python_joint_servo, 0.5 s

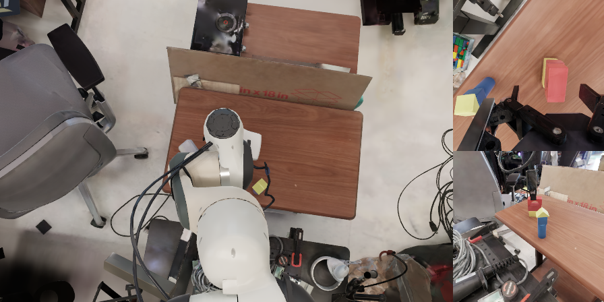R joints 17 23 -3 -127 -1 150 60, 533 135 104, 0 -1 -100, 70 72 -1, 88. Camera 314 94 1239, 20 4 -98, 18 -98 0
arm.servo_j([0.303, 0.407, -0.053, -2.215, -0.022, 2.616, 1.047])
arm.gripper.move(0.088)

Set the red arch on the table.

arm.servo_j([0.300, 0.474, -0.040, -2.171, -0.004, 2.646, 1.045])
